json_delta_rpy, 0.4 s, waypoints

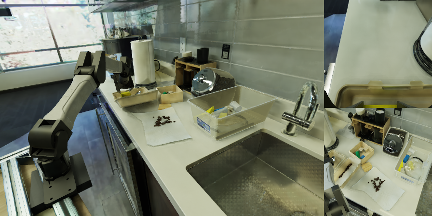R 416 521 41, 16 78 -60, 98 -18 3, 57. Camera 73 -462 418, 47 76 -45, 83 -56 -6

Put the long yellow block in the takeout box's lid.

{"arm": {"position": {"x": 3.4, "y": 2.3, "z": 25.8}, "rotation": {"roll": 1.1, "pitch": -1.6, "yaw": -0.5}, "grip": 0.95}}
